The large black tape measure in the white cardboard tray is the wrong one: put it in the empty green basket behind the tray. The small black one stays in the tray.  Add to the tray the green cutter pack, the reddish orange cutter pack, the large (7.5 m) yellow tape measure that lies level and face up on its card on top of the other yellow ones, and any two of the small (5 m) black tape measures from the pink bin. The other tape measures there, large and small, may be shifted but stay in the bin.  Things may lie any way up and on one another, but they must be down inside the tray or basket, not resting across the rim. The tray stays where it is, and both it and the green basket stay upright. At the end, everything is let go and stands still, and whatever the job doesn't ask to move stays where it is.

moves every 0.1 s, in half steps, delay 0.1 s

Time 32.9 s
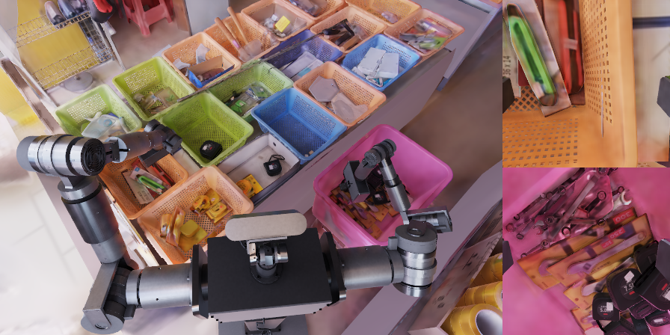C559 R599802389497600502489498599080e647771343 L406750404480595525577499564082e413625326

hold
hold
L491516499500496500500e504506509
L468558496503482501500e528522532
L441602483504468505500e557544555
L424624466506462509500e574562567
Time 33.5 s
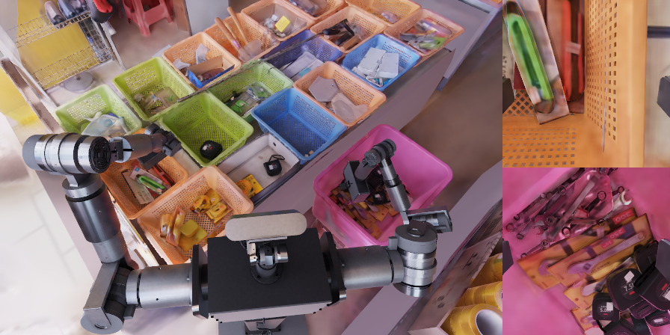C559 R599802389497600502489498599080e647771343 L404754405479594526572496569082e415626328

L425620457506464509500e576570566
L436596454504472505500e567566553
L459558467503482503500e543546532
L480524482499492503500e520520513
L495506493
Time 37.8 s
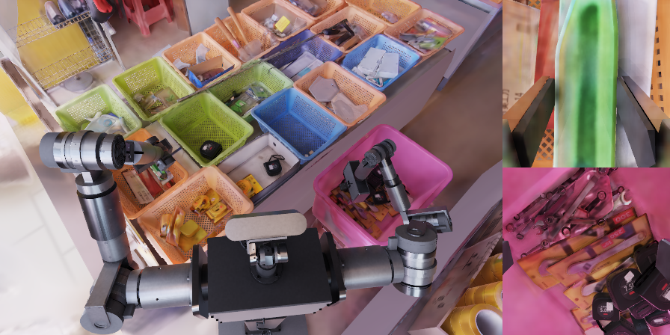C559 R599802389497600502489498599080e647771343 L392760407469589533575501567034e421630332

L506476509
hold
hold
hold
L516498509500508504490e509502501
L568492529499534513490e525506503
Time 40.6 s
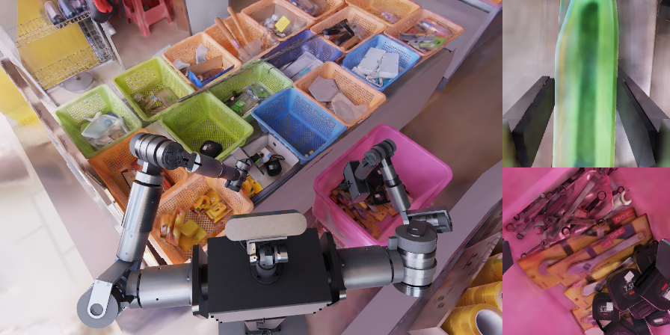C559 R599802389497600502489498599080e647771343 L493787422506584555565538434034e441664353

hold
hold
hold
L500500500500500500516
L500500500500500500516
L500500500500500500510
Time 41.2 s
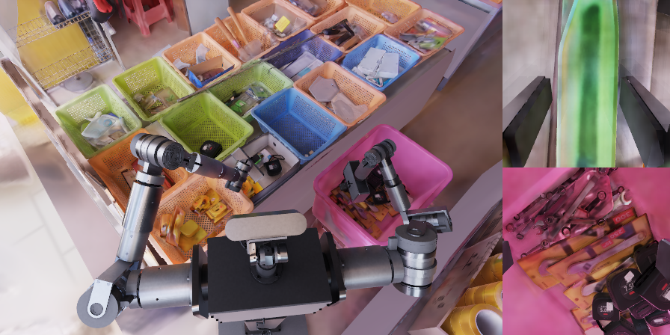C559 R599802389497600502489498599080e647771343 L493788422506584555565538434038e441665354

hold
hold
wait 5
L503496501502502499500e499498498
L507486508505510502500e500492496
L512472513507522508500e499484492
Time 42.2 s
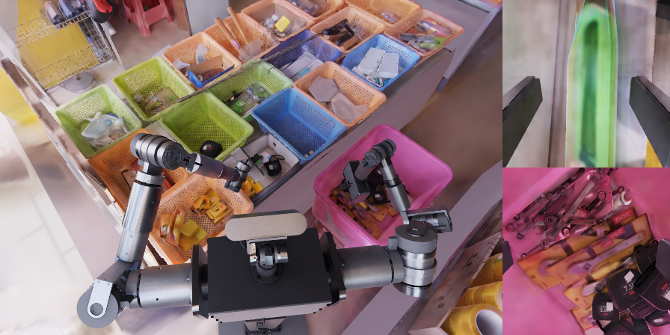C559 R599802389497600502489498599080e647771343 L493787423507583555563539433050e441664353

L517458517512532513500e499474487
L522446517517540515500e499466481
L525438514518548519500e497460477
L524436506519554525500e498456473
L523436499520558529500e498452468
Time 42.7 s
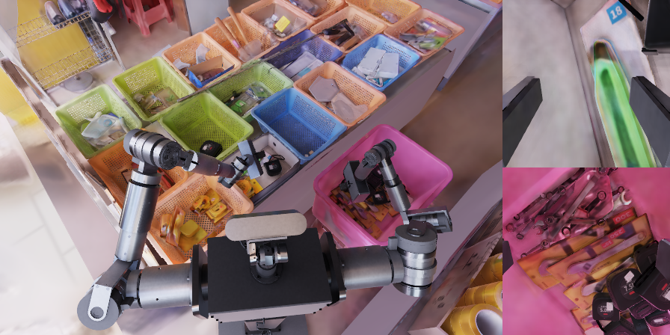C559 R599802389497600502489498599080e647771343 L499777425516578561534553423050e441658350

L520438490522562534500e498450464
L510442481522564539500e497448460
L501450470519564542500e498448458
L490456465518564545500e498448453
L477464460517562547500e498450451
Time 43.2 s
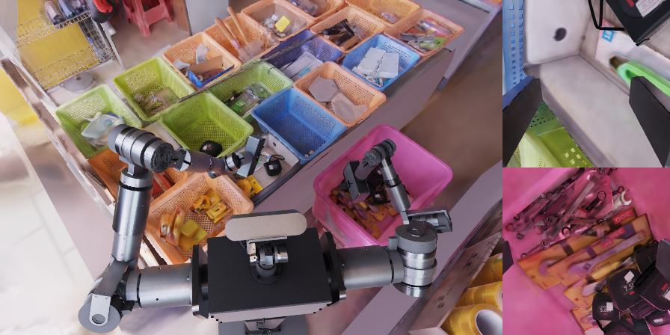C559 R599802389497600502489498599080e647771343 L503762419530574560460567437050e440644340

L463472461515558548500e498454451
L456478460512554547500e498458453
L446480463510548548500e500462452
L443482467510544546500e503466454
L443484471508538540500e501470459
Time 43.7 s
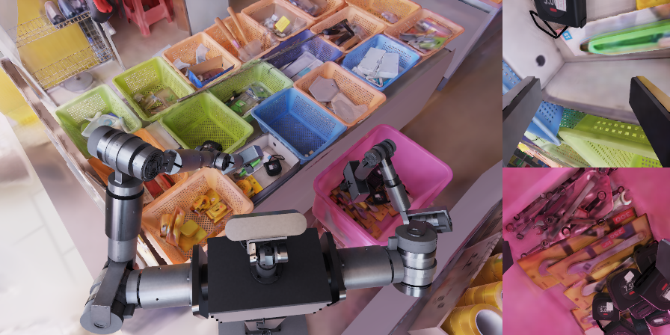C559 R599802389497600502489498599080e647771343 L492757408525581554411541480050e440633328

L445488475505530535500e500476463
L452490483505522528500e501482470
L465490488504516520500e500486478
L478494494503510512500e499492487
L493496499e499496496
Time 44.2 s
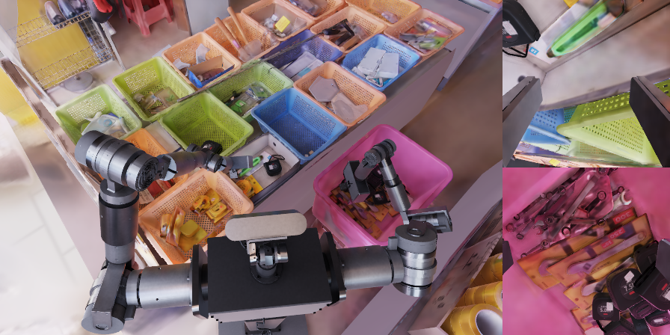C559 R599802389497600502489498599080e647771343 L480755402515584552401516503050e440628320

hold
hold
hold
hold
L493500505501502502500e499500503
L476500525507504508500e500504506
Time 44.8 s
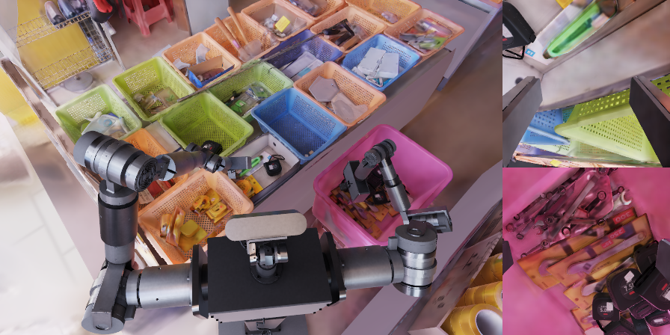C559 R599802389497600502489498599080e647771343 L479755402514584552401514505050e440628320

L452500547512506514500e503508512
L430498567517512521500e505512517
L409496580522516528500e505514522
L392494585524518533500e508518525
L379494585523522540500e507520529
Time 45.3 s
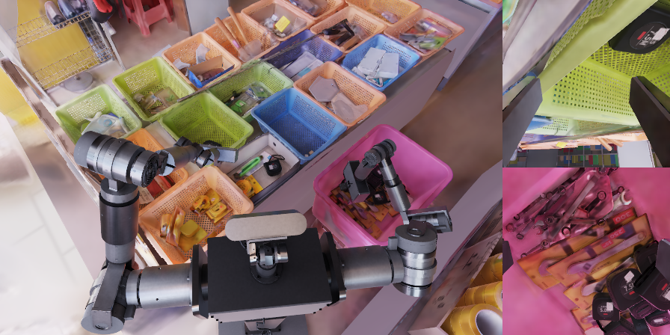C559 R599802389497600502489498599080e647771343 L462752419506576565402494517050e440630324

L371492582522526545500e507524534
L366490573519530548500e507526534
L365492556515532552500e505526535
L365494544509534555500e503528535
L369500527504532552500e503528535
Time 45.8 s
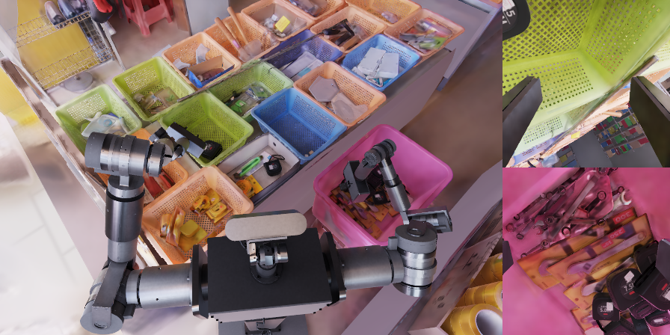C559 R599802389497600502489498599080e647771343 L428749438496563578424447538050e442636332

L373504512498534553500e501530534
L380506497492534549500e500528532
L387508483490530545500e501526530
L397514470487528542500e500526526
L408514464482526535500e499524524
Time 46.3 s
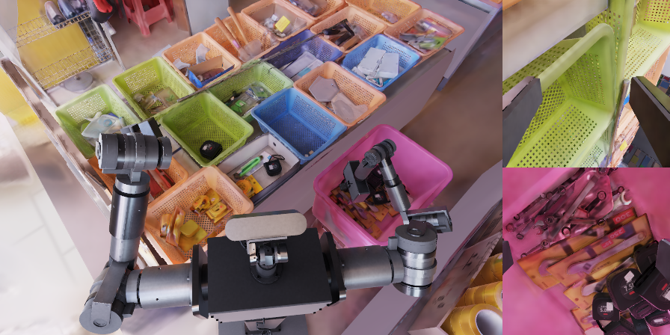C559 R599802389497600502489498599080e647771343 L397750439493563577471425559050e442643340

L422512462481522529500e497520520
L437508467487516522500e498516516
L455508473490510517500e500512511
L474506483493504509500e500506506
L491502493e501502502
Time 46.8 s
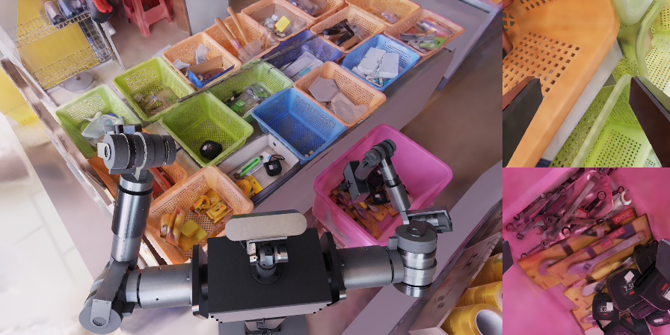C559 R599802389497600502489498599080e647771343 L381752431490571570498430571050e441647345

hold
hold
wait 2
L498504505499506503500e499508507
L487516516494516507500e494532528
L474532526490530513500e492566551
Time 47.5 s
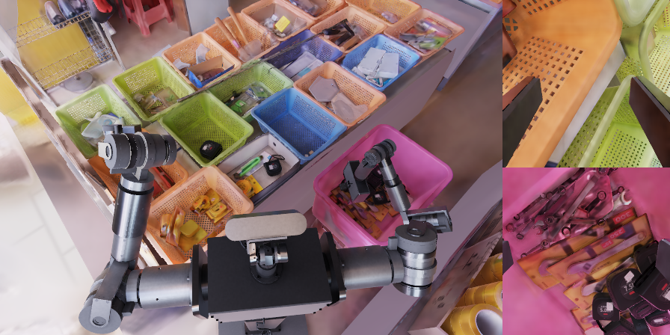C559 R599802389497600502489498599080e647771343 L380753431492572569503431572050e441651347

L466552522484542519500e488596565
L465572505476550525500e487618570
L469582487469556525500e487630564
L478590466462558524500e485634554
L483586453461550520500e487622538
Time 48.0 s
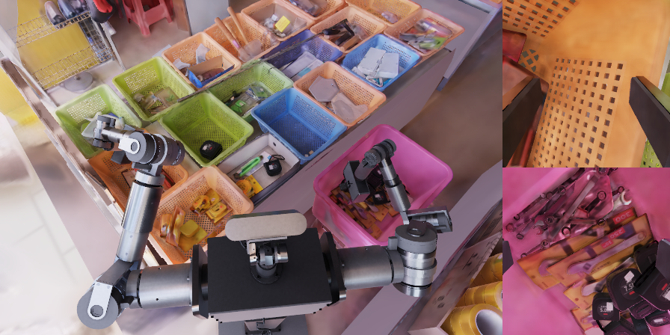C559 R599802389497600502489498599080e647771343 L374766434505582557543447573050e438673361

L490566452467538513500e490596523
L493544466478524509500e494562513
L497520486491510504500e500526504
L499506498
hold
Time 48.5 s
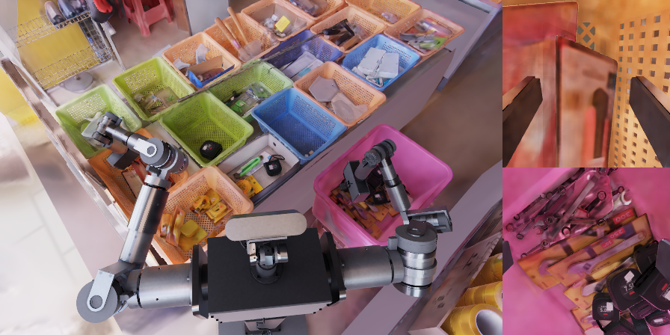C559 R599802389497600502489498599080e647771343 L372780425509594533569470566050e436693367

hold
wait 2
L501520502e501512502
L502554510e497532503
L502564510e495536504
L501536502e498518501
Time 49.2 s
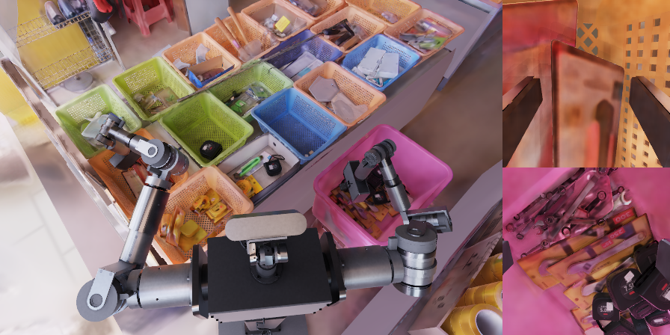C559 R599802389497600502489498599080e647771343 L372786426509594533570470565050e436696367

L501510497
hold
hold
hold
L506504504498500501485
L509504507498500501485
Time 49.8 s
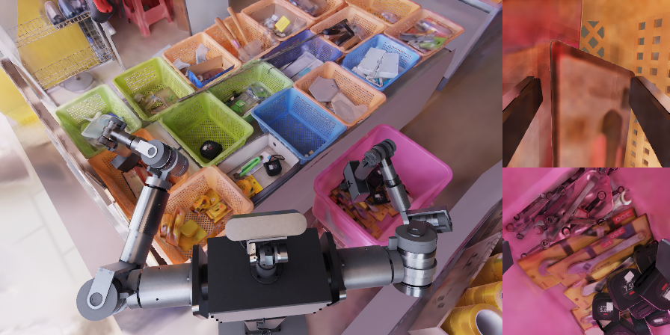C559 R599802389497600502489498599080e647771343 L372788427509594533570470565049e435698367

L511504506500502500495e497470499
L509500507e493458499
L512490508501500497493
L509486507501498497493
L507482506500500500490e494456496
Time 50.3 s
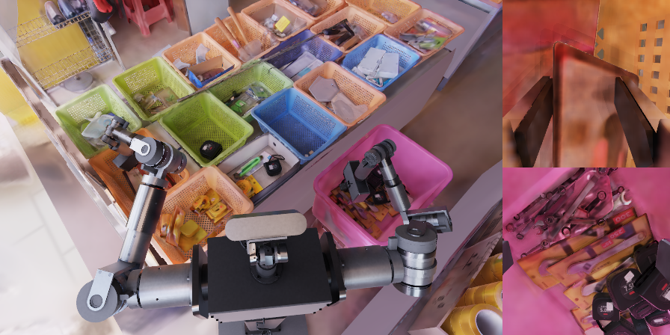C559 R599802389497600502489498599080e647771343 L374789428508594532570471565033e435694367

L506480504500500500492e489446494
L507476508502500499490
L507480506502500499492
L504488505502500499480e487460494
L501492502500500500482e479454496
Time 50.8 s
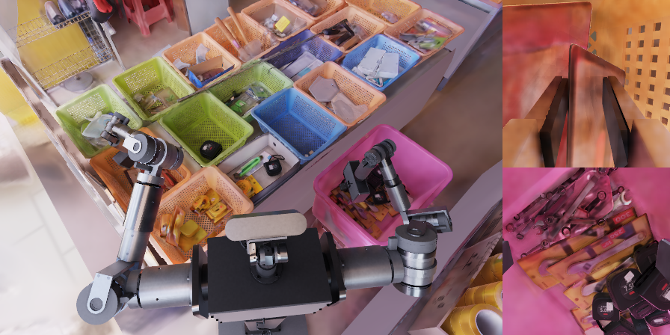C559 R599802389497600502489498599080e647771343 L376785429508594532570472565012e434686366

L507488501
L499486498
L497492499
Le490484497
Le490486497
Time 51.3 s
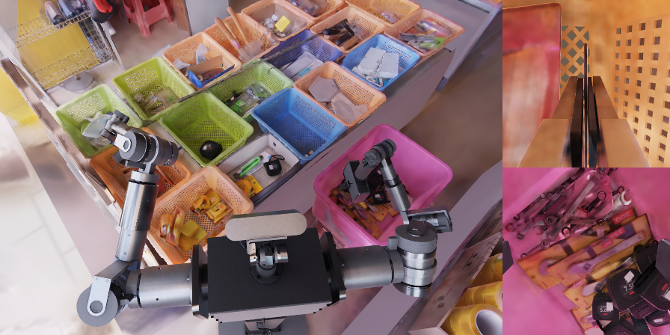C559 R599802389497600502489498599080e647771343 L376783429508594532571472565002e432680365

hold
hold
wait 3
L501488502503498501499e500486496
L500454504509496501499e501450482
L502408506515496505499e502406462
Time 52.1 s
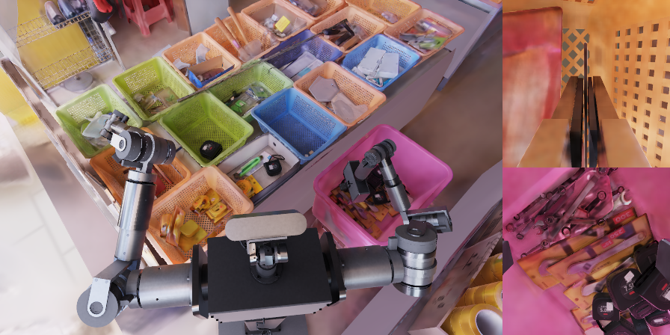C559 R599802389497600502489498599080e647771343 L376780429508594534570471565002e431674363

L507372501520496507499e506370439
L519354493525498507499e507356415
L527348482525502507499e509356395
L536354472523506508499e509368384
L537372470520506511499e509390384
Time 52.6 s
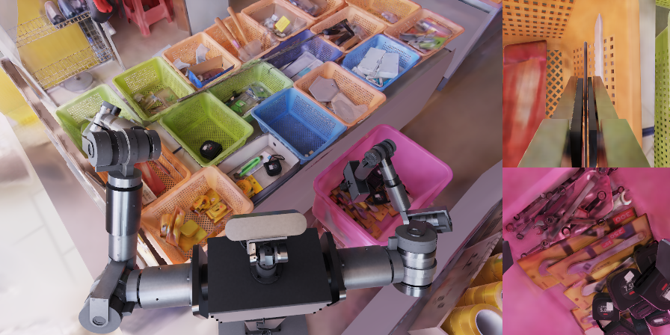C559 R599802389497600502489498599080e647771343 L378752426501588548571466562002e433646347

L534400471517506510499e509418399
L523438482510506504499e504454436
L510474492e500482474
L502492499
hold
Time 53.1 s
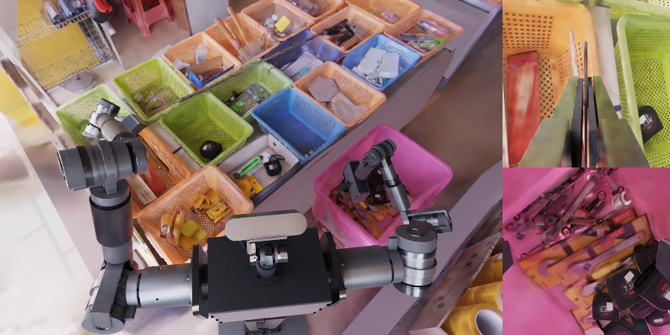C559 R599802389497600502489498599080e647771343 L384731421497582558576464554002e434628327

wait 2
L504500505e500500500
L516500519506498500499e500500500
L534498540514498497499e500500500
L550496553517498493499e500502500
L565494564518494491499e500502500
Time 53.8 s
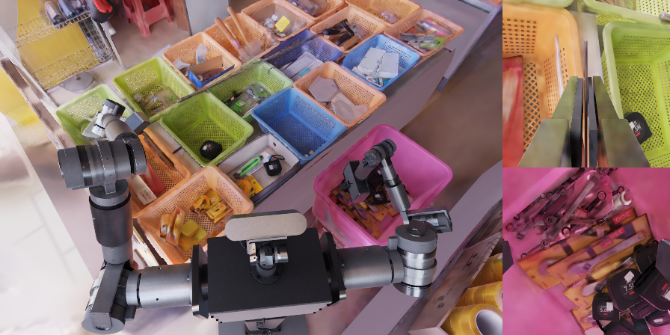C559 R599802389497600502489498599080e647771343 L389730426497577563574459553002e434628327

L579494567521492487499e500502500
L594492568522488485499e499502498
L601494558520484481499e499500498
L610496548519482477499e497500499
L610502531516478474499e496500500
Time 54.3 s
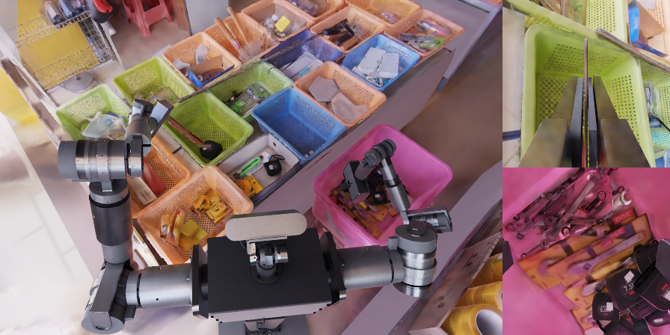C559 R599802389497600502489498599080e647771343 L408728443498565576563441551002e434628327

L613506513510476472499e493500499
L613514491503472471499e493500499
L609524471497472471499e497500499
L608532448492470469499e503502497
L603536428485472474499e495500498
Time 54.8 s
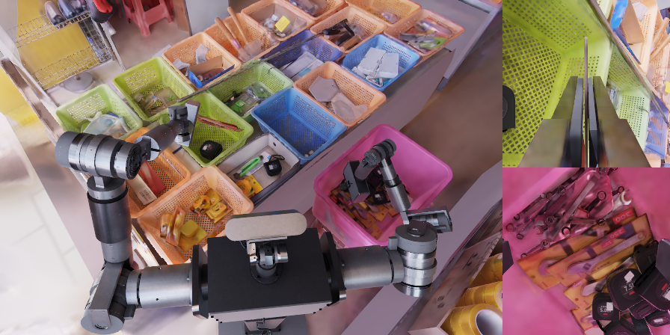C559 R599802389497600502489498599080e647771343 L436730444493560580530425559002e431628326

L602540410479474474499e489498500
L596540395473476476499e489498500
L590534386471480481499e489498500
L581528381470482484499e487500501
L572522385471486486499e487500501
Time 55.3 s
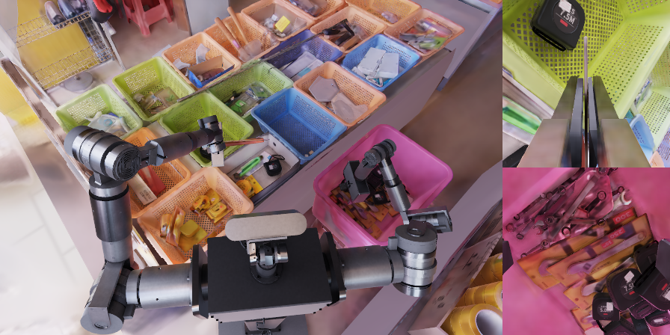C559 R599802389497600502489498599080e647771343 L461740418488577563496436577002e430628326

L558516397475490491499e490500502
L546510410478494494499e492500501
L533504433483496496499e494500500
L517500463490498497499e496500500
L508500488e497500499
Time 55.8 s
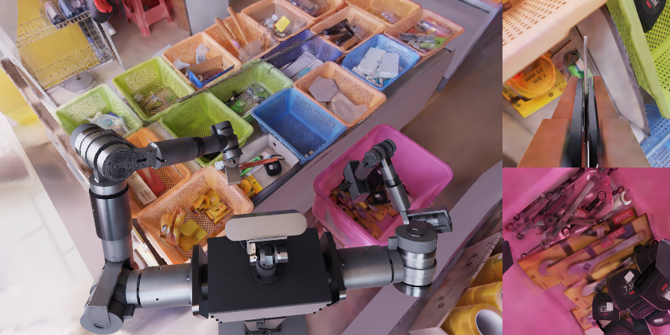C559 R599802389497600502489498599080e647771343 L474744393489590543484456588002e428628326

hold
hold
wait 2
L501504504e502504506
L505512517498494501499e506520526
L510526535496486501499e513542553
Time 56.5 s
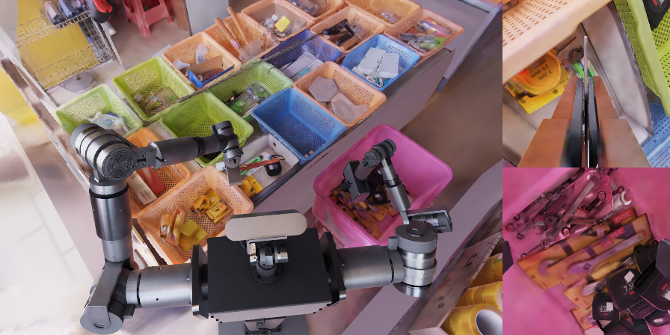C559 R599802389497600502489498599080e647771343 L475745392489591541482458589002e428630328

L514542546493480503499e518566572
L516558550491476504499e523586584
L514570550491470504499e525604589
L510580541489466504499e525618585
L507588529489464504499e528626575
